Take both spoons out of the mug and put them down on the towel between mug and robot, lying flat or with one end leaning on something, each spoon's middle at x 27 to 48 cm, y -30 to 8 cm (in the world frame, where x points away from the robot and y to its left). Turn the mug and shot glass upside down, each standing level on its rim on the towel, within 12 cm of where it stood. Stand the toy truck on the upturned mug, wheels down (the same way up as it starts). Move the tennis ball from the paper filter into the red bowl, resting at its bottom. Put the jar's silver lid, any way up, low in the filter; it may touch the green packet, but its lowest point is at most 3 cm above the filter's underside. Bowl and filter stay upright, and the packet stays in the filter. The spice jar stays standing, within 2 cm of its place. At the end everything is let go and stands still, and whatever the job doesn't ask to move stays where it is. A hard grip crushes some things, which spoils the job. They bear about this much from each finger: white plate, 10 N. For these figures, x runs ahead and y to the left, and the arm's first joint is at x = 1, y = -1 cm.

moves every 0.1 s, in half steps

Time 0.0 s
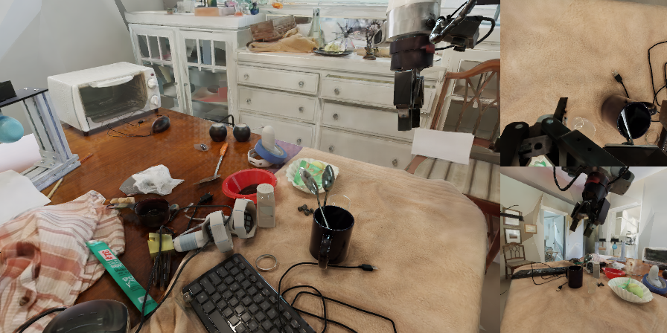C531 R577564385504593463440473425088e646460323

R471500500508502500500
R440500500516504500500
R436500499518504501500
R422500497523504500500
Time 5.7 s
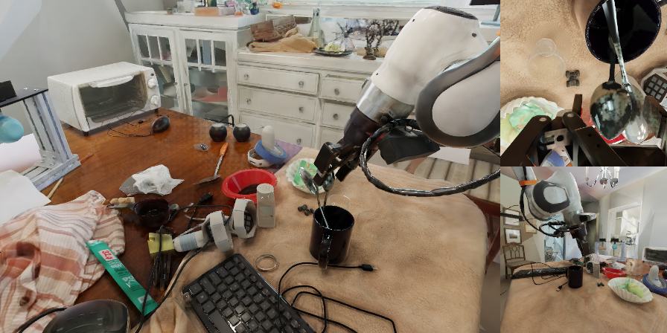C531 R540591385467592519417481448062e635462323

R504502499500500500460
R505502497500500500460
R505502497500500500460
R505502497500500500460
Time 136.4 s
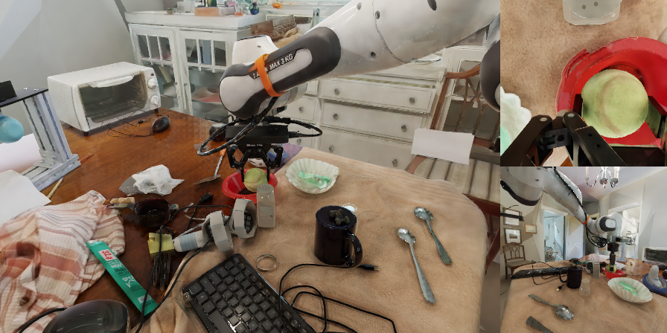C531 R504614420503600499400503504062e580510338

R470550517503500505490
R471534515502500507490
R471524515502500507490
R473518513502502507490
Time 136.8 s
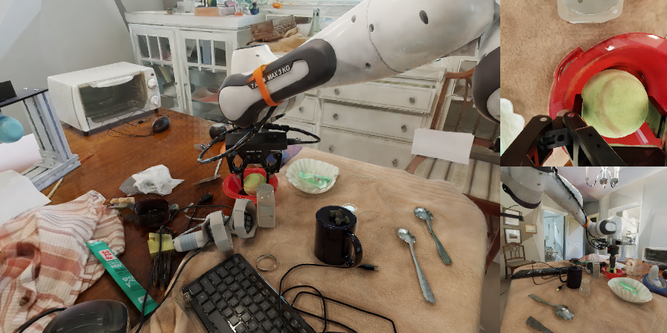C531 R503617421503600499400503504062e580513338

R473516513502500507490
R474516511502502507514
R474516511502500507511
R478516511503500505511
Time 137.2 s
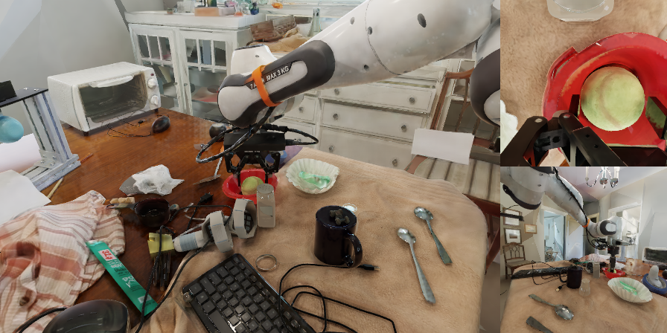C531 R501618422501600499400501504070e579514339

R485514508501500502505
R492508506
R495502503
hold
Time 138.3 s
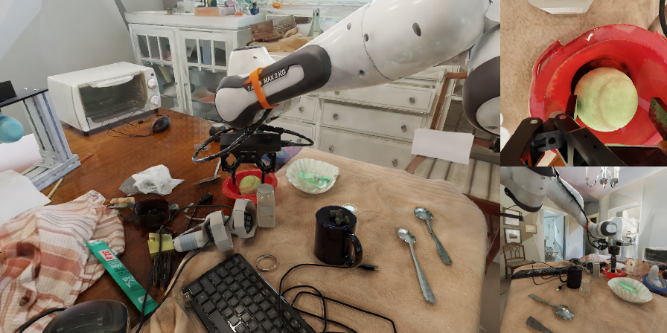C531 R499616423499600500400499505073e579515339

R516364457496518501500
R530366423492530500500
R543384394487540501500
R553414380485544500500
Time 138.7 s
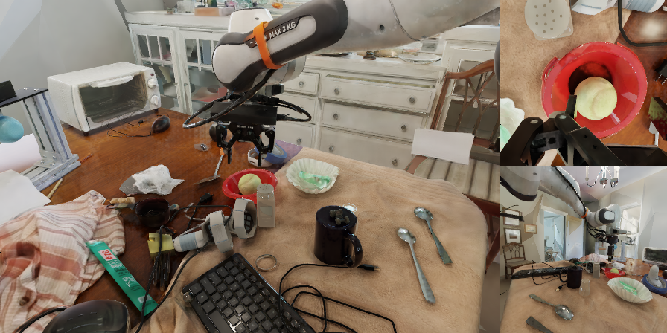C531 R497598416495600498402496519073e582504334

R558438377485544500500
R557456393485538500500
R555460399487538503500
R552460403488540505500
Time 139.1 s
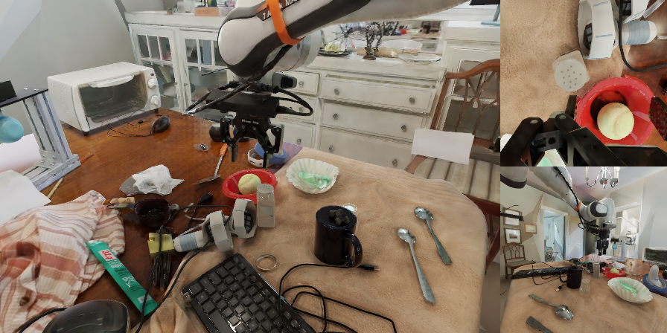C531 R500591403494600493408497538073e587493325

R548464412490536506500
R546466405490538507500
R545470398488540507500
R541476412490536507500
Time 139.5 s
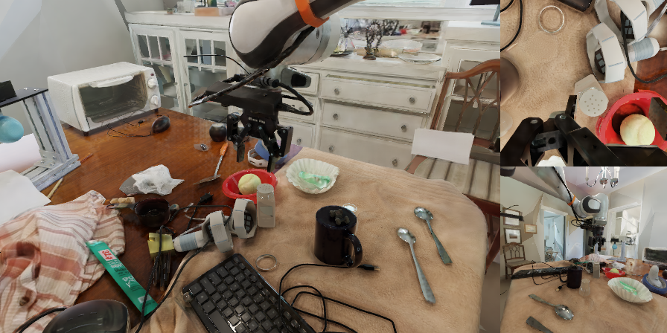C531 R503586391491599491416497555073e592485318

R543492406488538507486
R544506402487540509486
R543514414490534507489e565444475
R543534421490532507500
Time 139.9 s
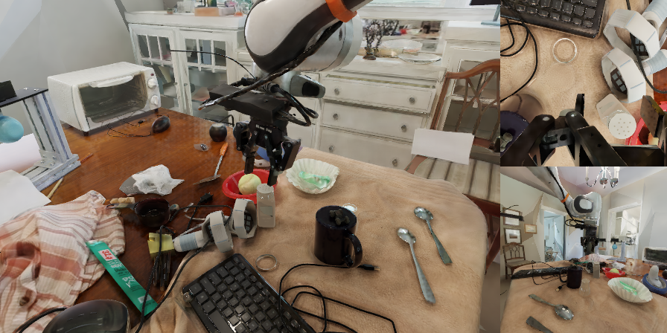C531 R505587380486598489428497569058e598479313

R542550427490530507500
R538566425490530507500
R533552441492522506500
R530554446495518505500
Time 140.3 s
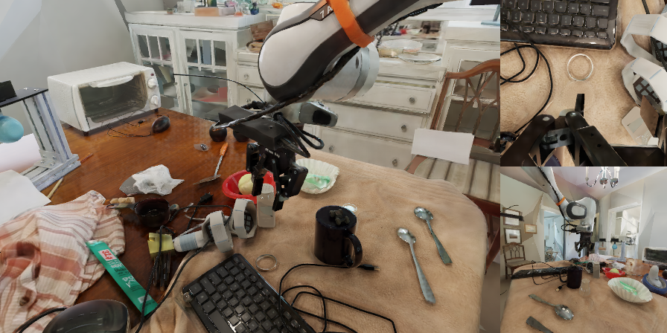C531 R508596372483598488437499578058e600477311

R526552453495516505500
R525554457495516505500
R523552463497514503500
R522544473498512501500
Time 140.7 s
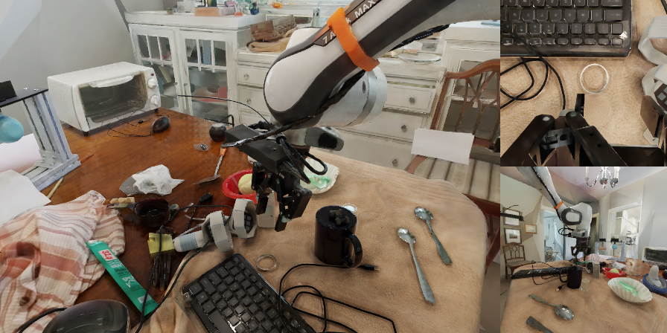C531 R509603366480597486443500582058e599478309

R519538478499510502500
R517534484499510502500
R516530488500508500500
R517526490502506501500
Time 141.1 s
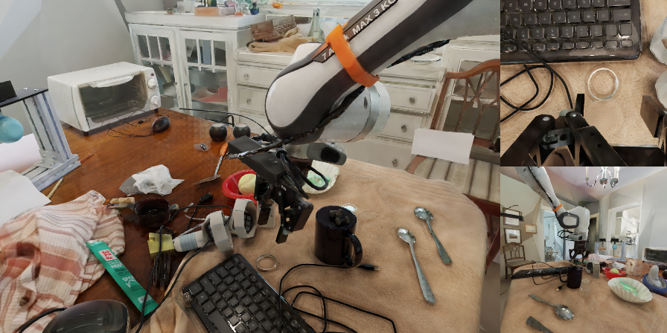C531 R510607364479597486446501584058e598479309

R517524492
R517524492502506501500
R517524490
R516520494
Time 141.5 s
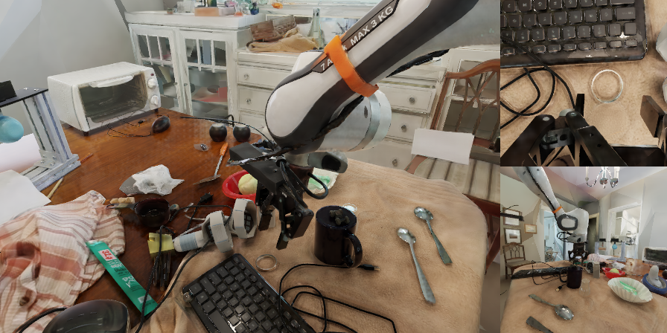C531 R510609362478597486448501585058e597479308

R516514496
R515510500
R515506500
R515506500
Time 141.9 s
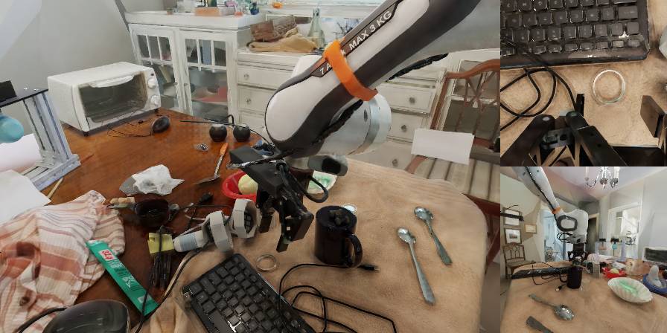C531 R510611362478597486449500586058e597480308

R515506500
R513506499
R509502496
R505498495
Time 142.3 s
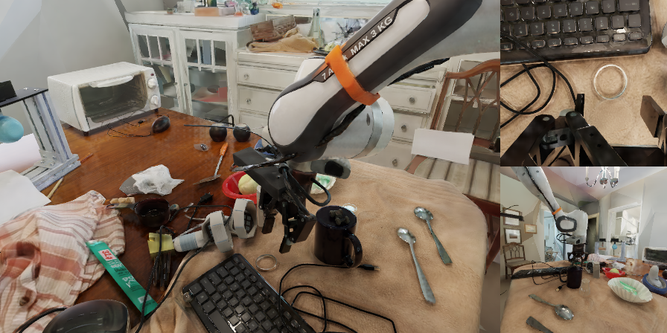C531 R512612363478597487450500586058e597480308

R501496496
R499494496
R499494496
R501494498
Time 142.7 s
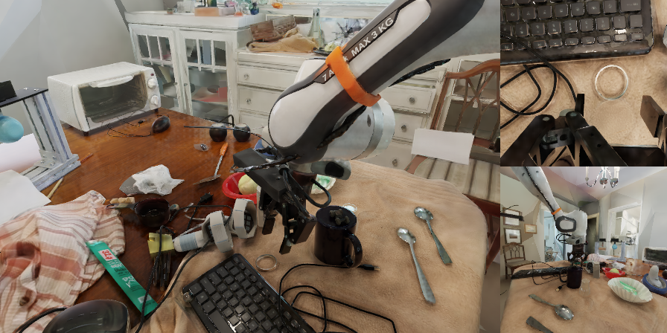C531 R512612362478597488449500586058e597480307

R501494498
R502496501
R502496501
hold
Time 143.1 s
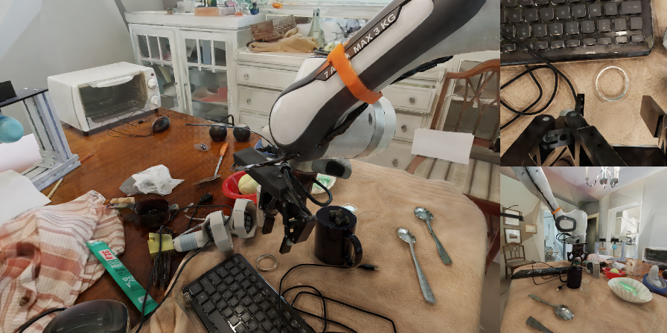C531 R512611362478597487449500586058e598479308

hold
hold
hold
R491522504
R482542505
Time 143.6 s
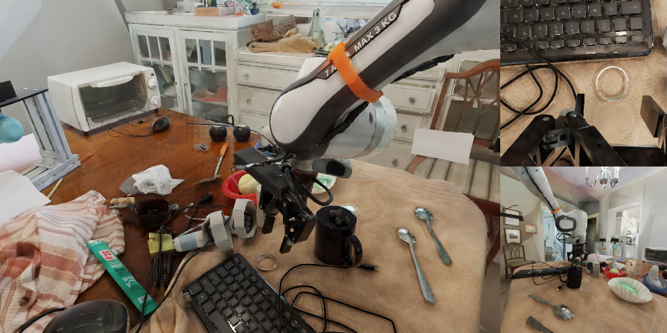C531 R512611362478597487449500586058e598479308

R482542505
R479556507
R474560509
R470560510
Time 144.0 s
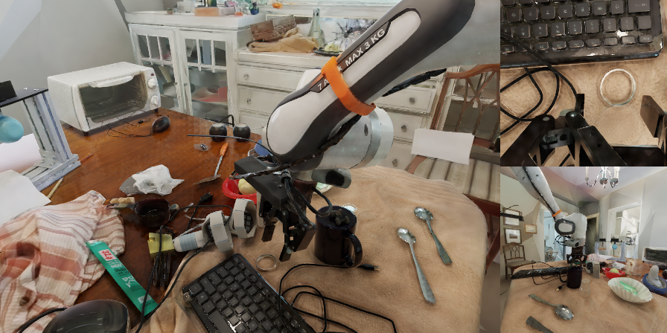C531 R512615361477596486449500586058e596481307

R470554512
R471550513
R472544511
R474542509
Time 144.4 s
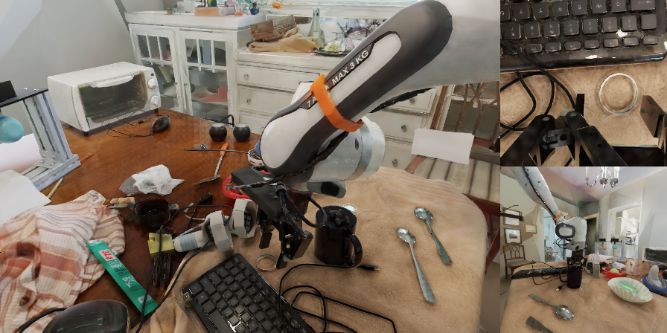C531 R510621360478597487449500586058e592485307

R474538509
R477538508
R477538508
R479536509
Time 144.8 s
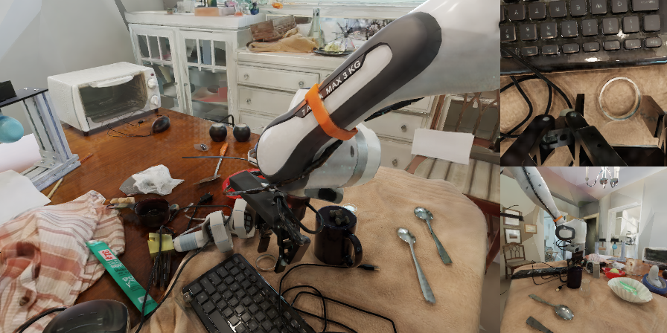C531 R509623360478597487449500586058e590486307

R479532509
R481528509
R481524509
R483522510
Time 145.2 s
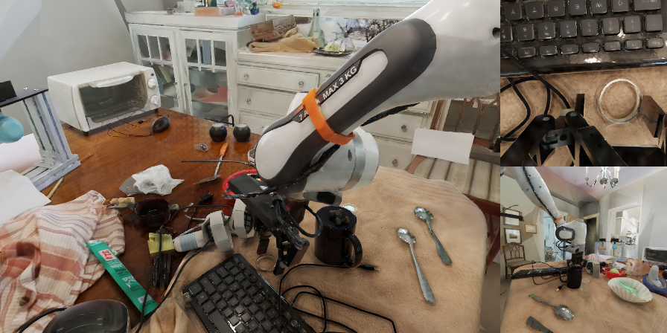C531 R509624360478597487449500586058e589487307

R483522510
R483522510
R485520508500502500460
R490516507500502500460
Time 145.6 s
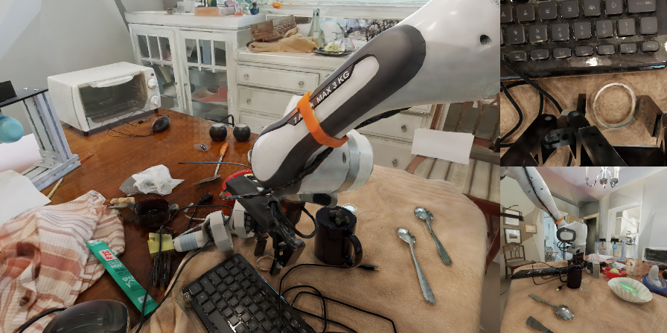C531 R507626361478597487449500586056e588489308

R495510503500500500460
R501510498501500498460
R505508497499500498460
R505508495499500498460
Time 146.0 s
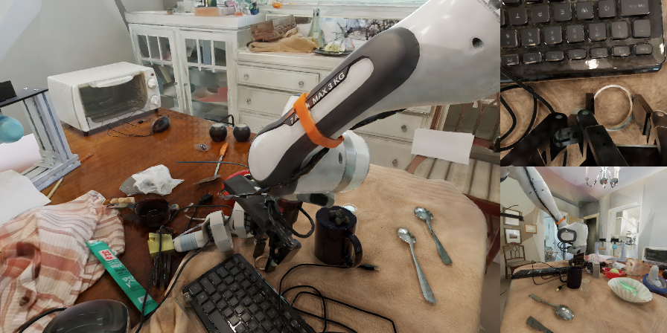C531 R506626362477596487449499586042e588490308

R505508495499500498460
R505508495
R507508496
R507508496
R507508496
R507508496
R507508496
R507508496
R507508496
R507508496
R507508496
R507508496
R507508496
R515476500
R522446504
R534404520498492499490
R546366530496484499490
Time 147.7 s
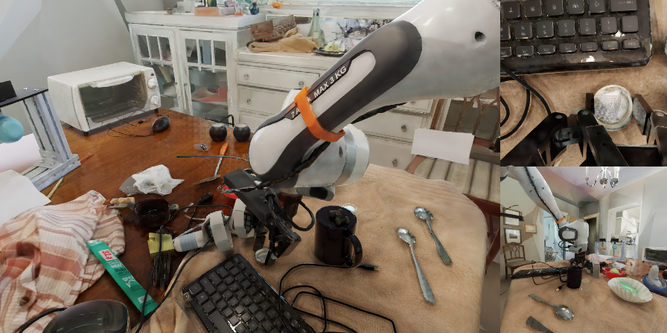C531 R506622366477597489448497585042e589488309

R559344540489472501490
R572340545485460502490
R580368548482454503490
R582398548482452505490
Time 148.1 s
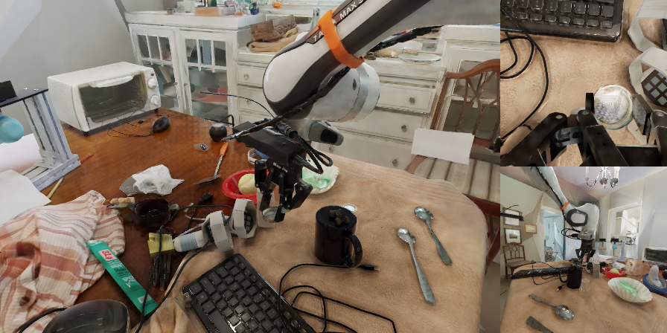C531 R512603376478596482433498574042e598479315

R567432535485462502490
R561456540487458503490
R560470546489454501490
R547480532492464500490
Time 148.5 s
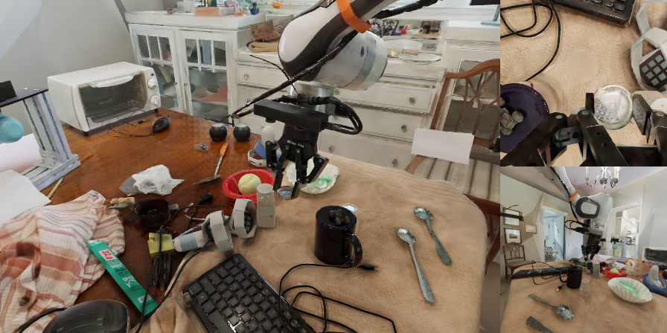C531 R519597385478594473420499560042e601477322

R548492545490462499490
R548502551490456499490
R541506541493464496490
R545514552493462496490
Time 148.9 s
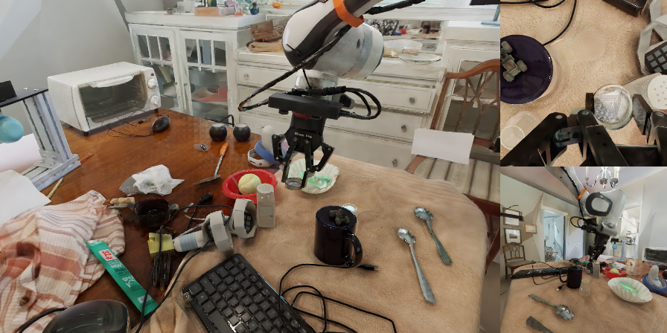C531 R524596391480592466411498546042e600479328

R548518557492458498490
R539514544493464496490
R545514554493462496490
R550516560493456496490
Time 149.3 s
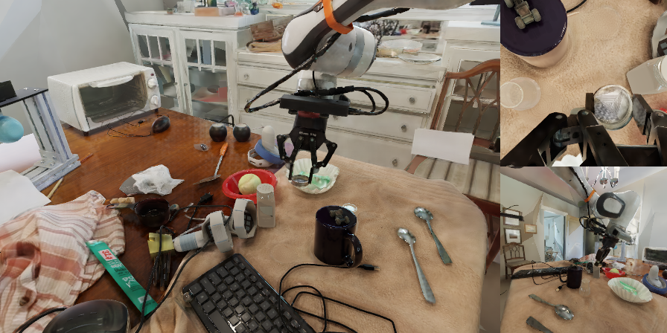C531 R529600400485591460404496527042e597485336

R541508547493464496490
R544512556493462496490
R548512559493460496490
R542508549493464494490
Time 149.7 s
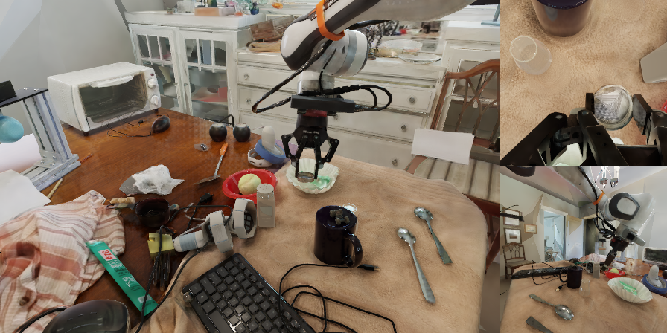C531 R534603409490589456401494510042e595492344

R540506549493466494490
R538504544495468495490e500540550
R535500539495470495490
R534498535496474493490
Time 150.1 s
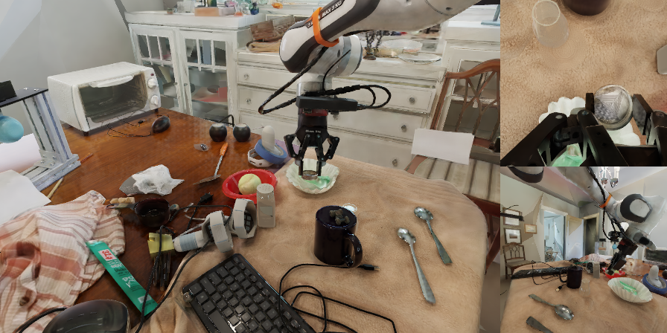C531 R538606415495588453400492495042e594498351

R532494528496480493490
R529492523498482493490
R526492518498484491490
R525490515498484491490
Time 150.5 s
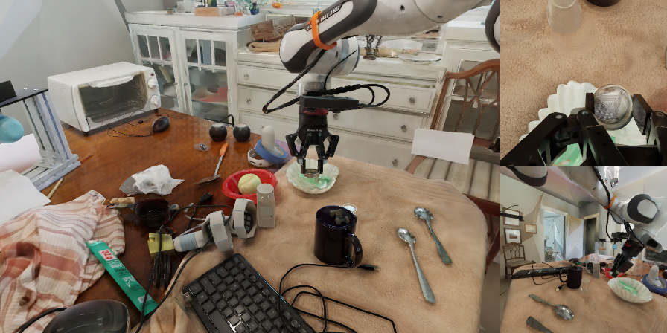C531 R540607419498587452401491488042e595501355

R525490515498486491490
R527490516498486491490
R527490514498488491490
R524488509499492489490
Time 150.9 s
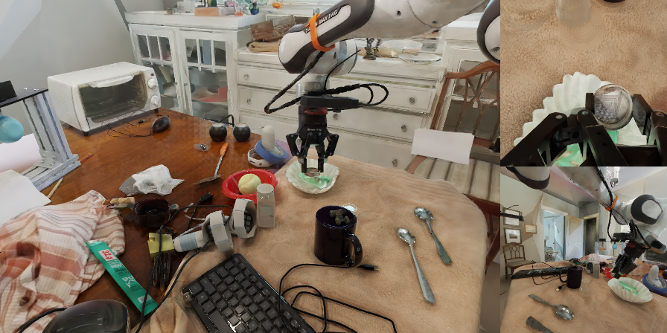C531 R541608421499587451402490483042e595504356

R522488504499494489490
R518486501499496489490
R519484499499496489490
R519484497499498489490
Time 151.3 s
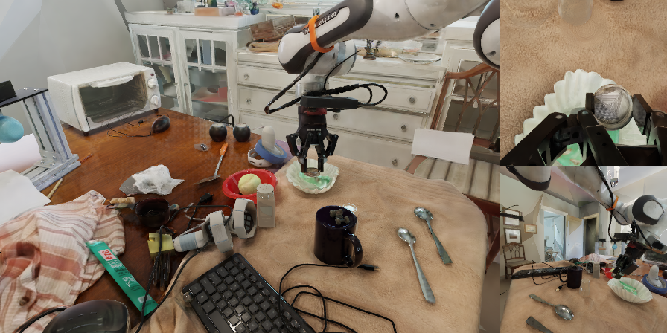C531 R541608422501587451402490481042e595505357

R519484497499498489490
R515486498500498492490
R511488499500500494490
R506492500
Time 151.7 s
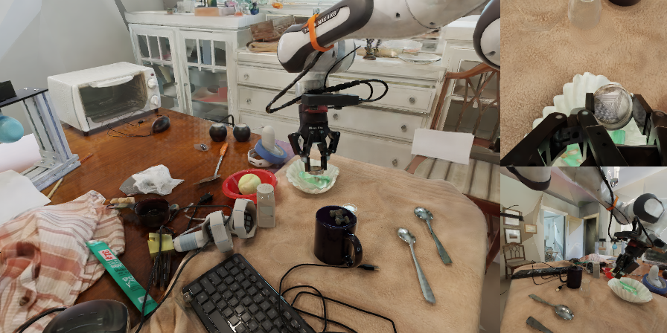C531 R543607422504587450402493479042e595505358

R502494499
hold
hold
hold
